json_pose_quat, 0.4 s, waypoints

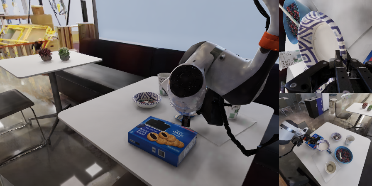R 517 -86 90, 20 -75 -63, -22 60 -77, 10. Camera 319 514 436, 53 -75 -40, -82 -58 0
{"arm": {"position": [0.517, -0.086, 0.090], "rotation": [0.046, -0.143, 0.892, -0.425], "gripper": 0.010}}

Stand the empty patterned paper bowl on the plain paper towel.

{"arm": {"position": [0.437, -0.108, 0.087], "rotation": [0.048, -0.110, 0.900, -0.419], "gripper": 0.011}}
